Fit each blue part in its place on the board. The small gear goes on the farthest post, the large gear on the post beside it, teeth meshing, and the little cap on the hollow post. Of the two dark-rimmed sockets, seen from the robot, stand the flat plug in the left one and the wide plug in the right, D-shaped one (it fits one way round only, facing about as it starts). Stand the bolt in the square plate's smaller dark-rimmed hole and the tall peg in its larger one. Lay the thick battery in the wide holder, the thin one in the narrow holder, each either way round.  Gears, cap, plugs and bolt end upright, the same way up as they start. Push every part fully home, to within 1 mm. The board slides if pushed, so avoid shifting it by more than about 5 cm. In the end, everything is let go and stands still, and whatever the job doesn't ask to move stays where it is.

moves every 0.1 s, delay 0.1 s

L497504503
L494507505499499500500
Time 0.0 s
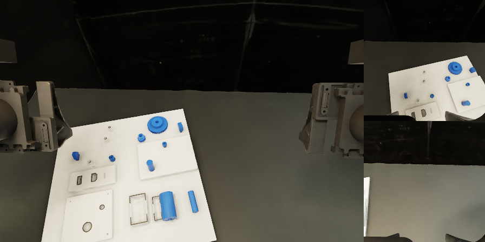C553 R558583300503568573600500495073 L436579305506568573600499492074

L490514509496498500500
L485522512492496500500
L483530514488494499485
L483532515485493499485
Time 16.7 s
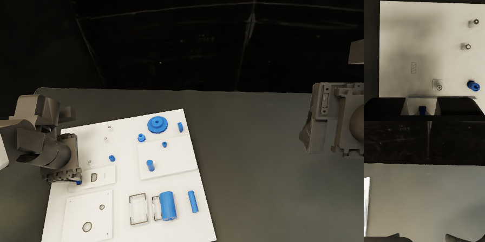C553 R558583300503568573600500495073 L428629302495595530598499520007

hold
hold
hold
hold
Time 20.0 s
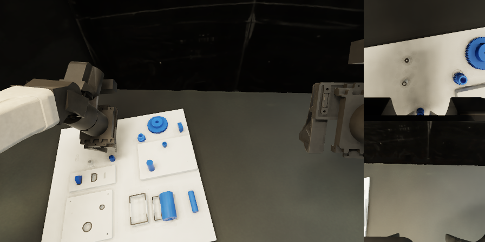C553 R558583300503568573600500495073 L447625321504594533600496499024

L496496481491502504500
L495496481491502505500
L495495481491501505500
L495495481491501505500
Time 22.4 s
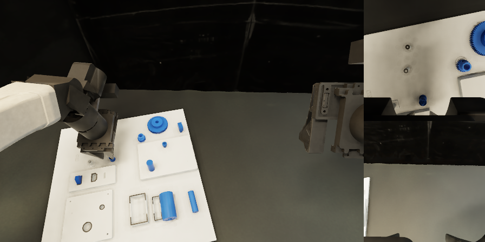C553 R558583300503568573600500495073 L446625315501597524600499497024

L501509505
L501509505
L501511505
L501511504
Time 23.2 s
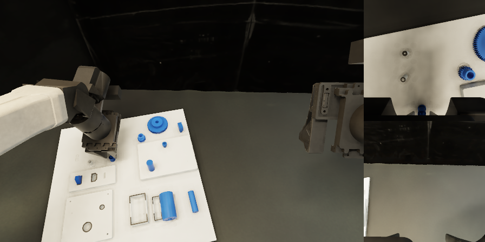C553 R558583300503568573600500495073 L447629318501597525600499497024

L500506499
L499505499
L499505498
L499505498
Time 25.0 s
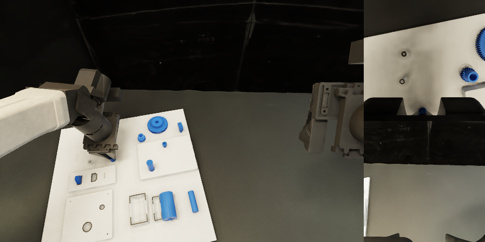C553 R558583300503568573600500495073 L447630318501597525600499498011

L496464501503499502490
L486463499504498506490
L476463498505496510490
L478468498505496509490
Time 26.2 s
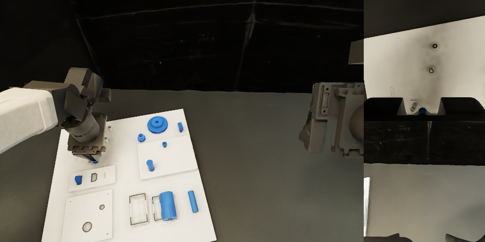C553 R558583300503568573600500495073 L437626314484596525599516503011

L490490505504498504490
L492491505504498503490
L492492505503499502490
L493492504503499502490
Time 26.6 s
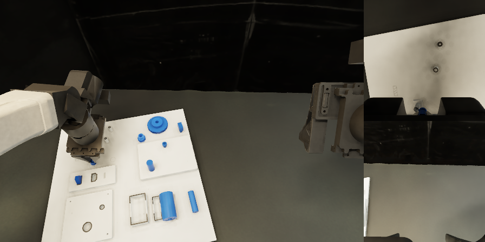C553 R558583300503568573600500495073 L435627314482595525598518504011

L493491504503499502490
L493491504503499502490
L493491504502499502490
L493491504502499502490
L494491504502499502490
L494492503502499502490
L494492503502499502490
L494492503
L494492503
L495492503
L495492503
L495494503
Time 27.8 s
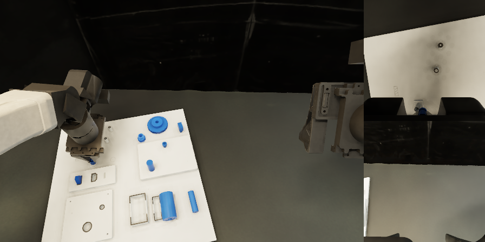C553 R558583300503568573600500495073 L434626315481595526598519505010

hold
L510504497499502497491
L513506496498503496491
L512506496498502496491
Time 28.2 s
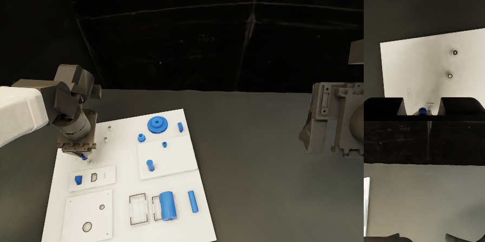C553 R558583300503568573600500495073 L430623316476593528597522508010

L508501498499502496491
L504495500500502496491
L504497499500501497491
L506498498
L507499498
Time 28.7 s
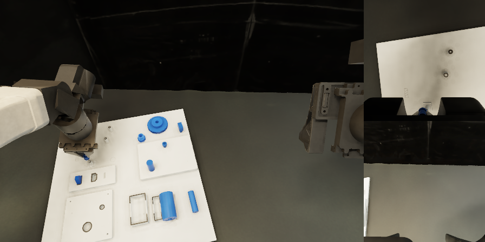C553 R558583300503568573600500495073 L432623316478593528598521507010

L506501497
L506503497
L505502497
L504503497
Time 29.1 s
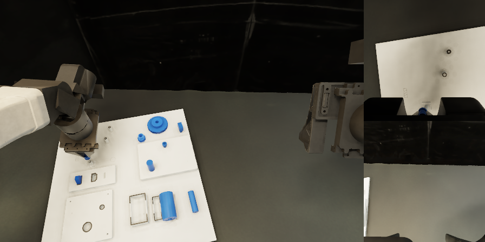C553 R558583300503568573600500495073 L432623316479593529598520506010

L504503497
L504503497
L504503497
L504502497
L504503497
L503502498
L502502499
hold
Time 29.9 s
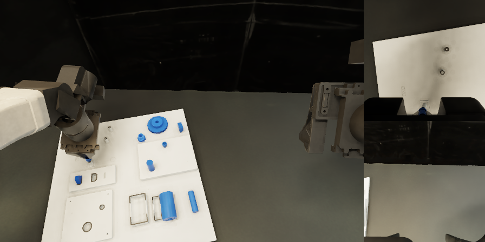C553 R558583300503568573600500495073 L433624315480594528598519506010

hold
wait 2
L500502501
L500503501499500500491
L500505501
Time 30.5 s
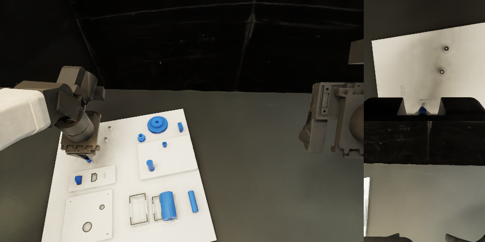C553 R558583300503568573600500495073 L433624315480594528598519507010

L500506501498500500491
L500507500
L499509500
L499509500
L499509500
L499508501
L499508501
L499507501
L499507500
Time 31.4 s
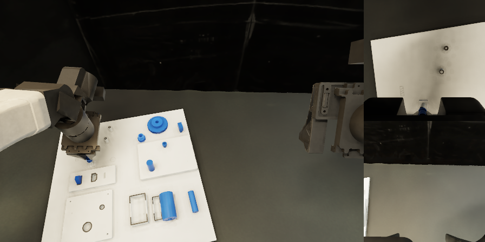C553 R558583300503568573600500495073 L433624315480594528598519506010

L499507500
L499504500
hold
hold
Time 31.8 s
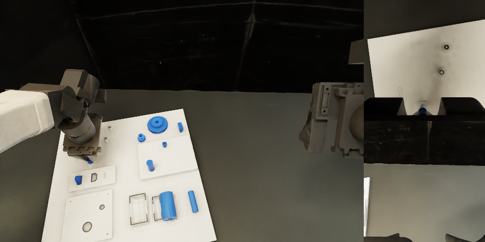C553 R558583300503568573600500495073 L433626315480594526598519506010

hold
L497500501500499501491
L494500501500498500491
L494500501
L494500501
L494500501
L495500501
L495500501
L495501501
L495501500499498501491
L497501500
L498500500
hold
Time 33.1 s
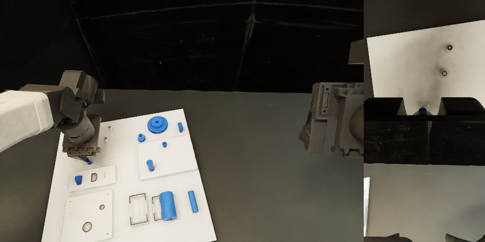C553 R558583300503568573600500495073 L433627315481595525598518507010

L498499500
hold
L498499500
hold
hold
L498499500
L498499500
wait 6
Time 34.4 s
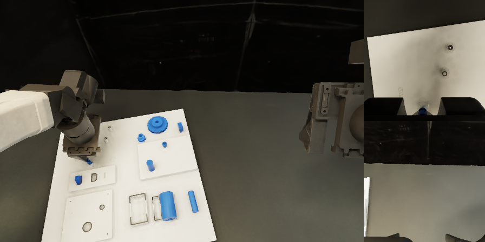C553 R558583300503568573600500495073 L433627315480595525598518508010

hold
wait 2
L499500500499500498491
L499501500499501495491
L499501500499501490491
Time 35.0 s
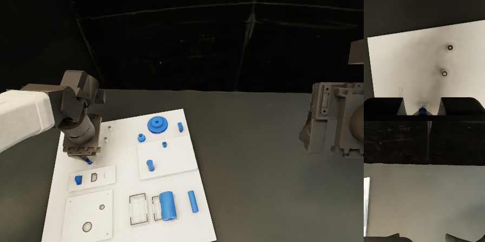C553 R558583300503568573600500495073 L433627315480595525598519508010

L499502501499502485491
L500503501499502483491
L501503501499503482491
L501503501500503487491
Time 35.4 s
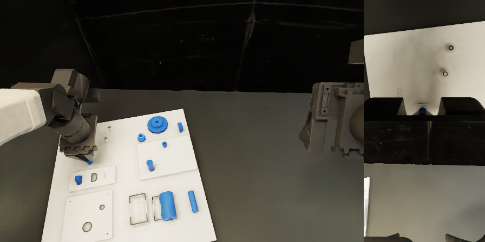C553 R558583300503568573600500495073 L432627315490597523599509508010

L501502501500503491491
L501502501500503494491
L501503501500503495491
L501503501500503496491
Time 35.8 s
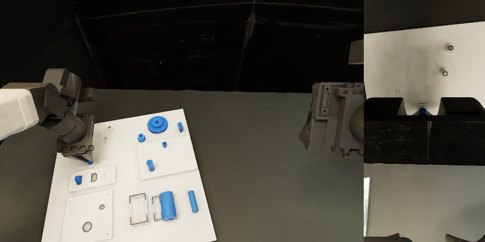C553 R558583300503568573600500495073 L432628315495597523600503508010

L501503501500502496491
L501502501500502496491
L501502501
L501502501
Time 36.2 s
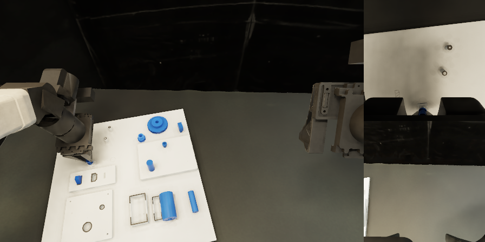C553 R558583300503568573600500495073 L432628315499597523600500506010

L501502501
L501502501
L501502501
L501502501
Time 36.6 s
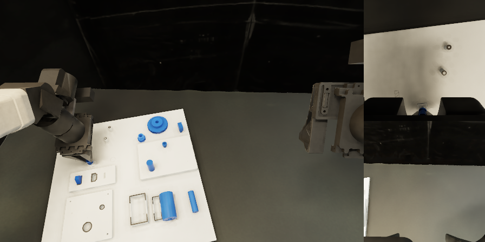C553 R558583300503568573600500495073 L432628315500597523600499505010

L501502501
L501502501
L501502501
L501502501
L501501501501499500523
L501500501501499500523
L501500501501499500522
L503497499
L505482501504500500500
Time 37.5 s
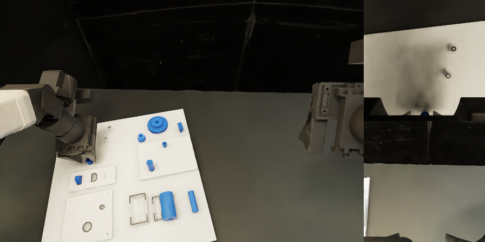C553 R558583300503568573600500495073 L431629315499597522600499506034

L505470502507500500500
L505465502507500500500
L505460502508500499500
L509455503507501499500
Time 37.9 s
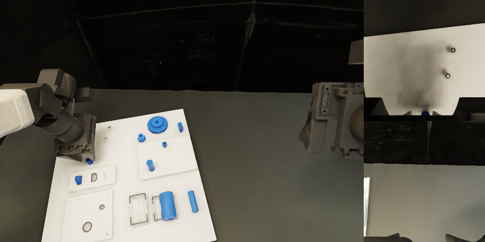C553 R558583300503568573600500495073 L431628316499597524600500506033

L512453502506501499500
L525459507505503499500
L535466511505504499500
L536474507504504499500
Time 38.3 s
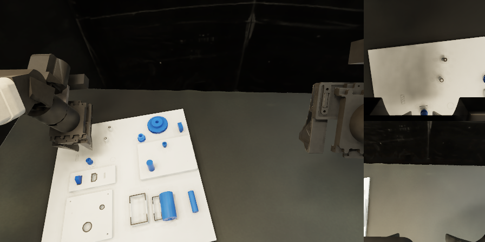C553 R558583300503568573600500495073 L432619321499595531600500505033

L540482509502504498506
L539491509501503498506
L540493513501502498500
L544494514501503499500
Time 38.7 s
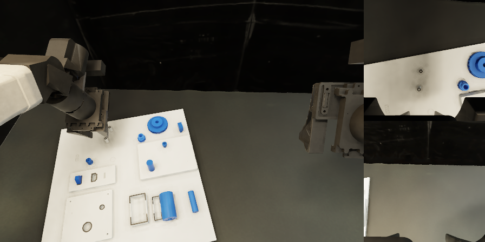C553 R558583300503568573600500495073 L443615327501593536600499498039

L546493517502503498500
L546492518502503498500
L545494516502503499506
L544495515502503499506
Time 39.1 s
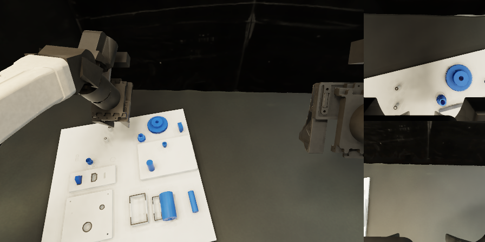C553 R558583300503568573600500495073 L455615335504591540600499493040

L540496510501503499505
L538498508500502499500
L534499506499502499500
L529500504499501500500
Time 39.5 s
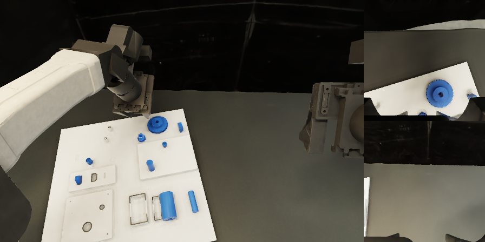C553 R558583300503568573600500495073 L467616343507589544599499488045

L524504498
L519507494496500500500
L516507493496500500500
L515506494497500500500
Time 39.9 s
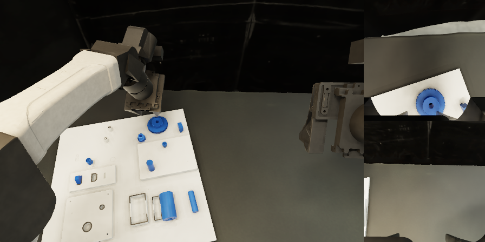C553 R558583300503568573600500495073 L472619346507589545599499486045

L514503493497500500500
L515499493
L514499493
L512500491497500500500
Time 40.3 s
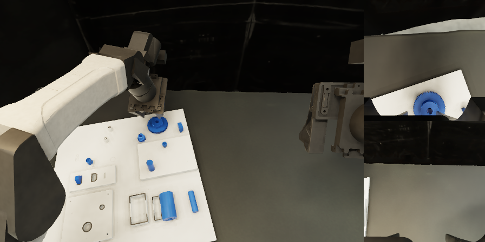C553 R558583300503568573600500495073 L473622347506590543599500486045

L511502490496500500500
L510503490496500500500
L510500489496500500500
L510497489
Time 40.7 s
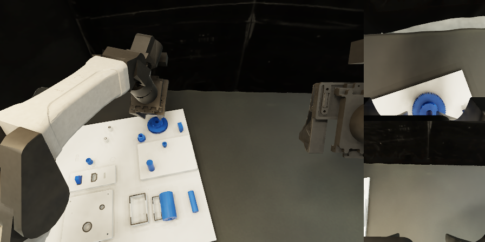C553 R558583300503568573600500495073 L473625347506590542599500486045

L511495490
L511494490
L510494490
L510495489
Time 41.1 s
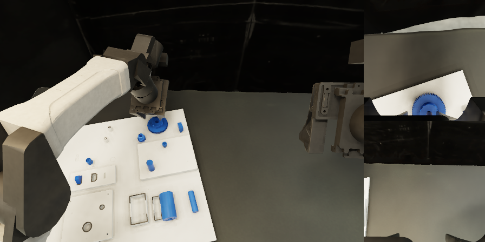C553 R558583300503568573600500495073 L473625347506591542599500486045

L509496490
L506497492
L502497496
L499496500
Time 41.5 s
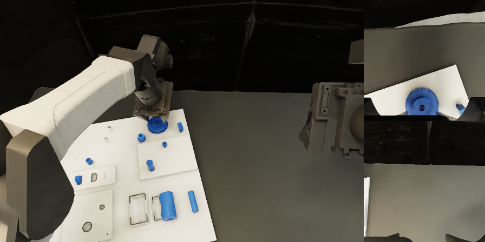C553 R558583300503568573600500495073 L476624344506592539599500485045

L498496502
L499496502
L499497502
L499497502
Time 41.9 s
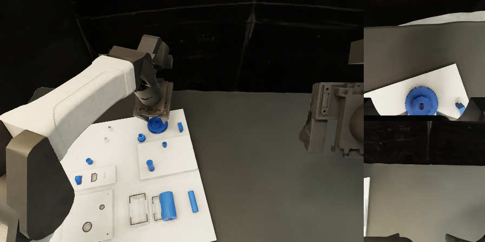C553 R558583300503568573600500495073 L476624344506592539599500486045

L500497502
L500497501
L501497501
L500497501
L500497501
L500501503
L500504504
L500505504
L500508505
L500511506
L500513507
L500515507
L499517506
L499517505
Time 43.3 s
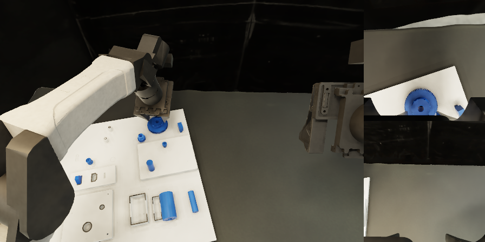C553 R558583300503568573600500495073 L476624345506591541599500486045

L499518504
L498518503
L498518503
L498518502
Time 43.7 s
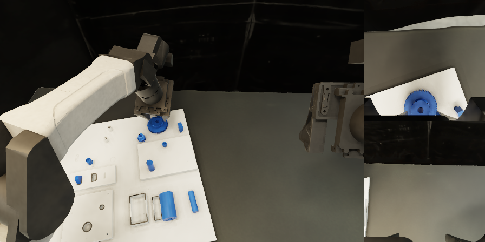C553 R558583300503568573600500495073 L477624346507591541599499486045

L498518502
L498517501
L497513500
L498507500
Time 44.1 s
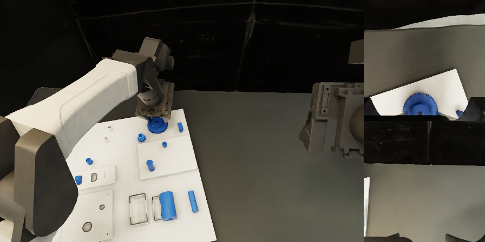C553 R558583300503568573600500495073 L477627346506591540599500486045

L498502500
hold
hold
L501500498
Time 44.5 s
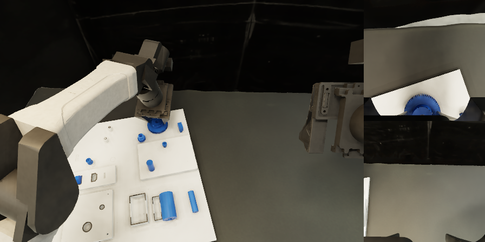C553 R558583300503568573600500495073 L476628347506591540599500486045

hold
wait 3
L501499499501500499475
L501499499501500499475
L501497500501500500487
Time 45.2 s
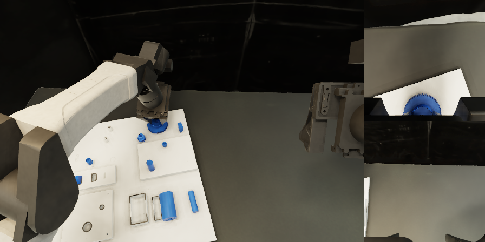C553 R558583300503568573600500495073 L476629346506591540599500486032

L500498499500500500491
L500498499500500500491
L500498499500500500491
L500483501502500499490
L500468503504500498490
L498456501505499499490
L495443500506499499490
L482439496507497501490
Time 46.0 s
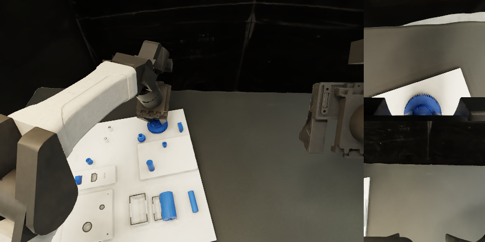C553 R558583300503568573600500495073 L476628346506592540599500486030

L471440492507496502490
L470453492506496503490
L460469487504494506490
L456484484502493509490
